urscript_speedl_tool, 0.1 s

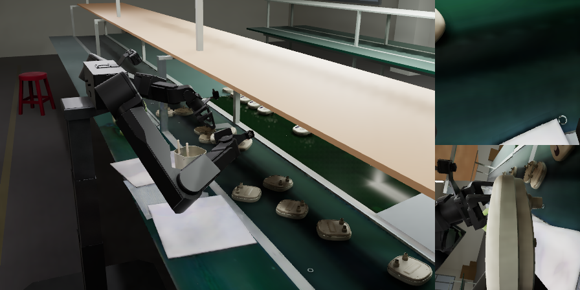R 21 589 1694, -13 12 98, 32 94 -7, 24. L -27 609 1952, 58 81 9, 16 -1 -99, 100. Camera 804, 0 34 94, 100 0 0

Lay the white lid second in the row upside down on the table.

speedl(in_tool([-0.030, -0.066, -0.021, 0.14, -0.32, 0.16]), a=5) # right
rq_move(255) # right
speedl(in_tool([-0.012, -0.108, 0.053, 0.14, -0.04, -0.18]), a=5) # left
rq_move(0) # left
